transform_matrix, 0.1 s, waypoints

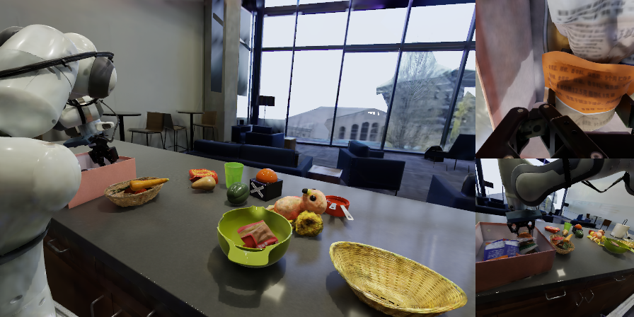R 552 479 70, 22 -20 -95, -8 97 -22, 63. Camera -127 -444 382, 89 39 -23, 41 -91 4
matrix: -0.972 -0.077 0.220 0.552 -0.123 0.972 -0.202 0.479 -0.199 -0.223 -0.954 0.070; gripper: 0.063

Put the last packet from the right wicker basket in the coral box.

matrix: -0.976 -0.063 0.207 0.556 -0.106 0.973 -0.203 0.479 -0.189 -0.220 -0.957 0.061
